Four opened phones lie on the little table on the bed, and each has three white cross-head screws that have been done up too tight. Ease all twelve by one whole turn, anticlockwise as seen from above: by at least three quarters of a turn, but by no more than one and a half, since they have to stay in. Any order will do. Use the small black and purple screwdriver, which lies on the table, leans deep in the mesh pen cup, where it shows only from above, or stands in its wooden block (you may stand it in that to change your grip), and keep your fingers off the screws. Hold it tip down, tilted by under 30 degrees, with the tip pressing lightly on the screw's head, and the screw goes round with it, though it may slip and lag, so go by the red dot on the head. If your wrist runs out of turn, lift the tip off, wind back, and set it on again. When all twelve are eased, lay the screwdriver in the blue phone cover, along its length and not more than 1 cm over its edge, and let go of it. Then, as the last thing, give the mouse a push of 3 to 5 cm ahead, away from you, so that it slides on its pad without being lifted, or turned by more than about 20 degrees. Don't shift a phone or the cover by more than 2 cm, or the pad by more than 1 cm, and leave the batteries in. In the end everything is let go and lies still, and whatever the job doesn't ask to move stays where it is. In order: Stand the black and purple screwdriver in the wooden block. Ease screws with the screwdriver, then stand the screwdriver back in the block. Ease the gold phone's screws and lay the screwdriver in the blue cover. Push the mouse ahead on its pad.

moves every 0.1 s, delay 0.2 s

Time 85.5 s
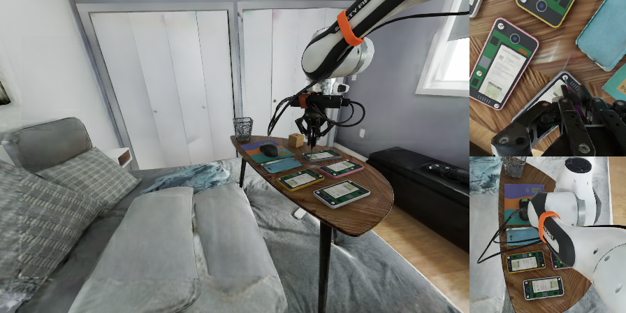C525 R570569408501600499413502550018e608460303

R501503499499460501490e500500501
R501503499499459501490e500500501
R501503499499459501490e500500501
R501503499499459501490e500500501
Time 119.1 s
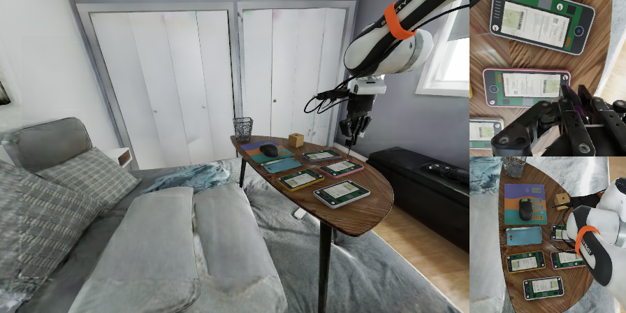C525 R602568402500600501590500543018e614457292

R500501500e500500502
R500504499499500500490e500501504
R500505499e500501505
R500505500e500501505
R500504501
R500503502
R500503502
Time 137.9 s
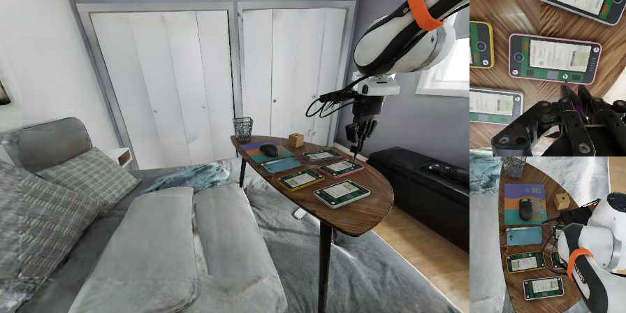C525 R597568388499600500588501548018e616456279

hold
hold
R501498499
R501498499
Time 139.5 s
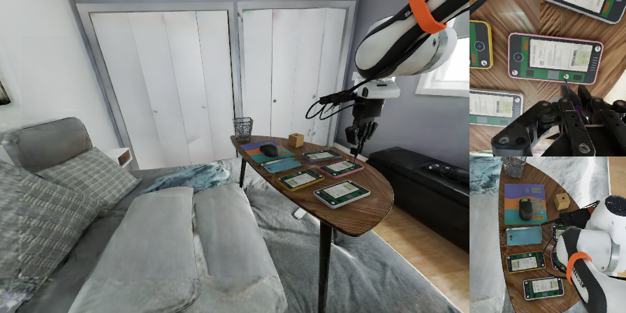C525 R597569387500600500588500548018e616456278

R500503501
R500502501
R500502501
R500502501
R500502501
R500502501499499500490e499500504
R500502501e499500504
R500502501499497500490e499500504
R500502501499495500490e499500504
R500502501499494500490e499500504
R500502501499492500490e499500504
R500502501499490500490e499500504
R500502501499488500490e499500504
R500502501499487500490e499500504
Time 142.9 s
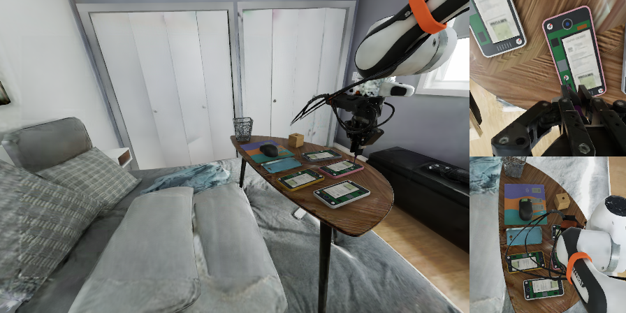C525 R597569386500600499484501599018e616456278

R500502501499464500490e499500504
R500502501499464500490e499500504
R500502501499464500490e499500504
R500502501499463500490e499500504
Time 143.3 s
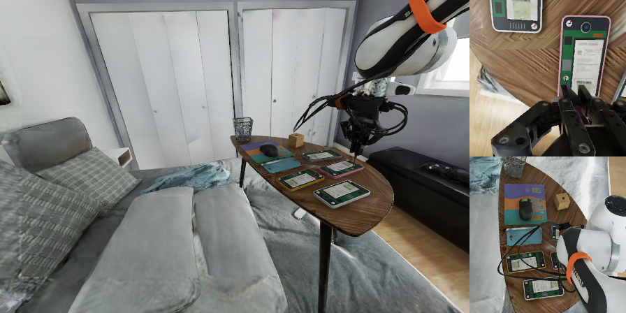C525 R597569386500600499451501587018e616456278

R500502501499462500490e499500504
R500502501499462500490e499500504
R500502501499462500490e499500504
R500502501499461500490e499500504
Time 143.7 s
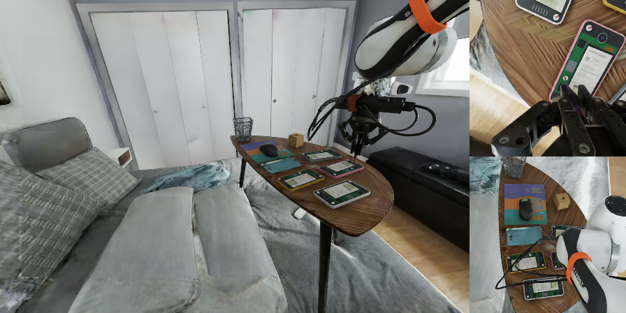C525 R597569386500600499423501564018e616456278

R500502501499461500490e499500504
R500502501499461500490e499500504
R500502501499461500490e499500504
R500502501499460500490e499500504
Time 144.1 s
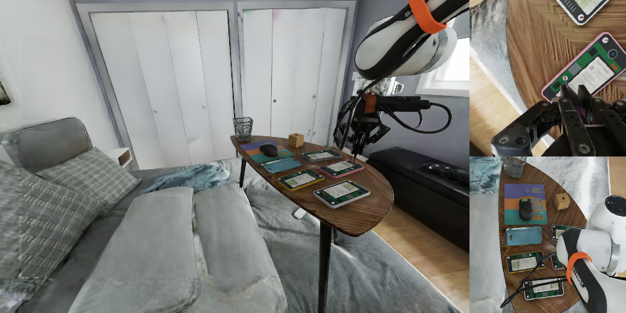C525 R597569386500600499405501530018e616456278

R500502501499460500490e499500504
R500502501499460500490e499500505
R500502501499460500490e499500505
R500502501499460500490e499500505
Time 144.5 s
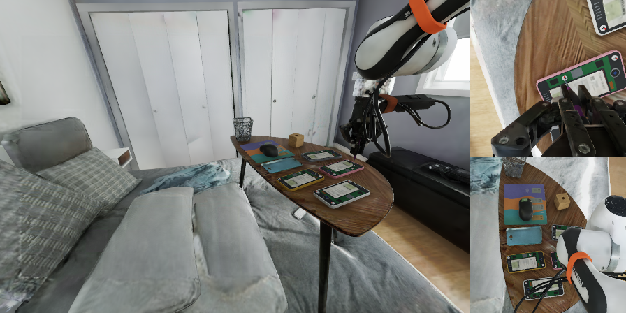C525 R597569386501600499400501490018e616456278

R500502501499460500490e499500505
R500502501499460500490e499500505
R500502501499460500490e499500505
R500502502499461500490e499500505
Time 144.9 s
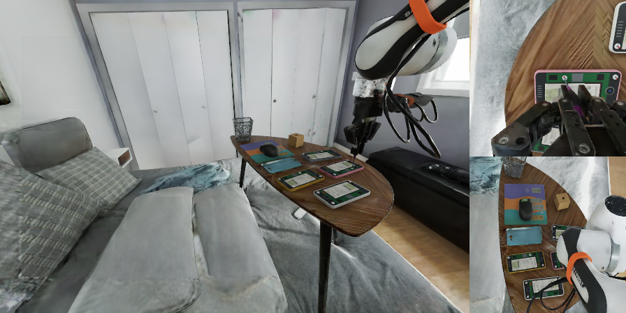C525 R598569386501600499412501452018e616456278

R500502502499461500490e499500505
R500502502499461500490e499500505
R500502502499461500490e499500505
R500502502499462500490e499500505
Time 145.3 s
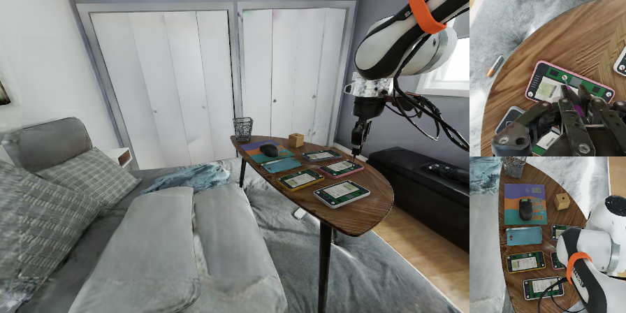C525 R598569386501600500437500422018e616456278

R500502502499462500490e499500505
R500502502499463500490e499500505
R499502502499463500490e499500505
R499502502499463500490e499500505
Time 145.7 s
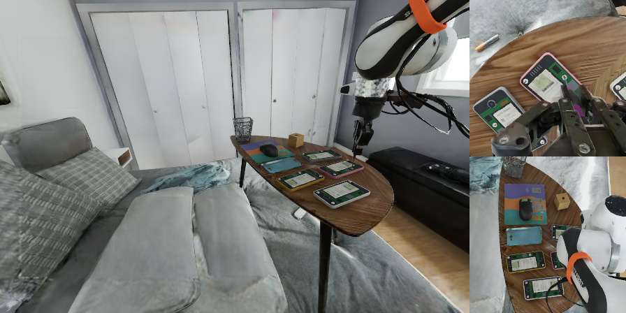C525 R598569386501600500470500405018e616456278

R499502502499464500490e499500505
R499502502499465500490e499500505
R499502502499465500490e499500505
R499502502499466500490e499500505
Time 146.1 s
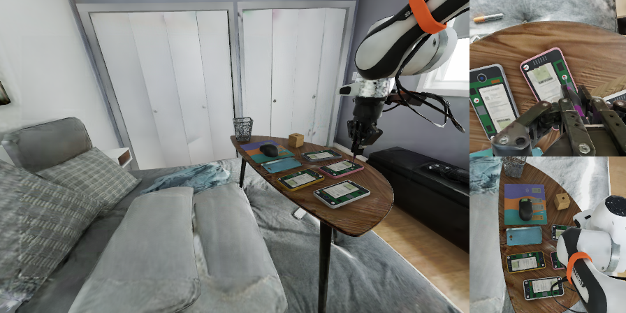C525 R598569387501600500506500400018e616456278

R499502502499466500490e499500505
R499502502499467500490e499500505
R499502502499468500490e499500505
R499502502499469500490e499500505
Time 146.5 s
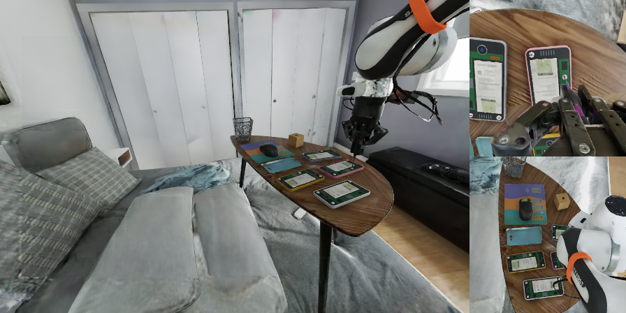C525 R598569387501600500539500408018e616456278

R499502502499470500490e499500505
R499502502499471500490e499500505
R499502502499472500490e499500505
R499502502499473500490e499500505
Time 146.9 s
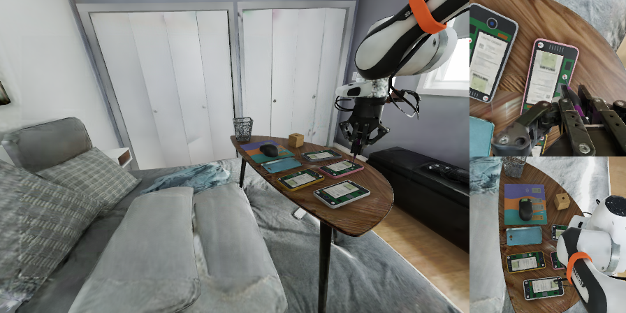C525 R598569387501600500564500423018e616456278

R499502502499474500490e499500505
R499502502499475500490e499500505
R499502502499476500490e499500505
R499502502499478500490e499500505
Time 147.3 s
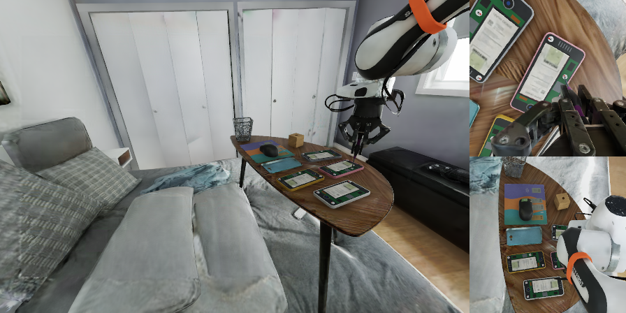C525 R598569387500600501582500442018e616456278

R499502502499479500490e499500505
R499502502499480500490e499500505
R499502502499481500490e499500505
R499502502499483500490e499500505
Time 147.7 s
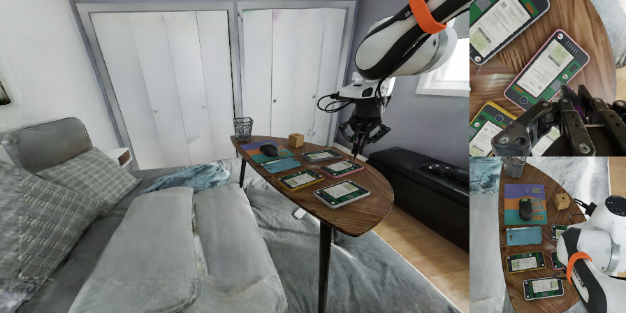C525 R597569387500600501592500461018e616456278

R499502502499484500490e499500505
R499502502499486500490e499500505
R499502502499487500490e499500505
R499502502499489500490e499500505
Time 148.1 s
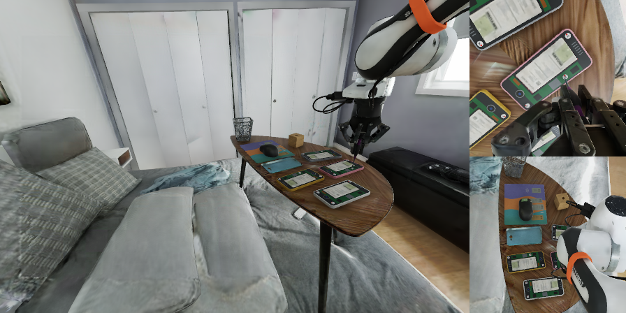C525 R597569387500600501597500475018e616456278

R499502502499490500490e499500505
R499502502499492500490e499500505
R499502502499493500490e499500505
R499502502499495500490e499500505
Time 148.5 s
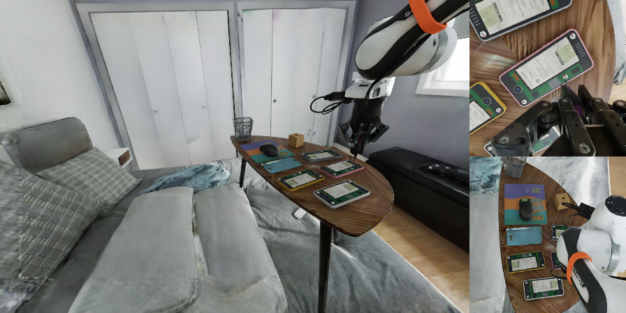C525 R597569387500600501599500485018e616456278

R499502502499497500490e499500505
R499502502
R499502502
R499502502
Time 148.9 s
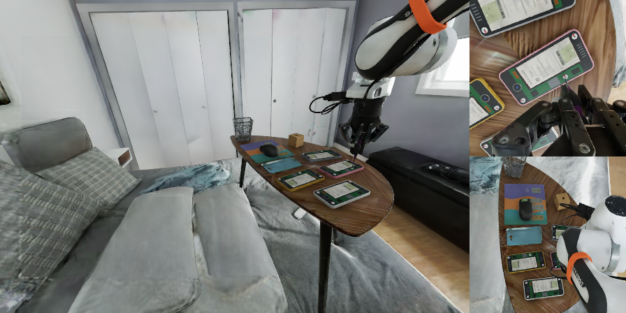C525 R597569387500600501599500487018e616456278

R499502502
R499502502
R499502502
R499502502
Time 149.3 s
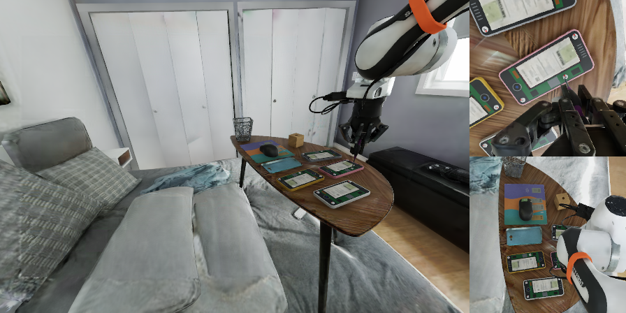C525 R597569387500600501599500488018e616456278

R499502501
R499490501
R499478501
R499473501
R499469500
R496474497499524500490e508501490
R493479493499549500490e504501489
R490484490499566500490
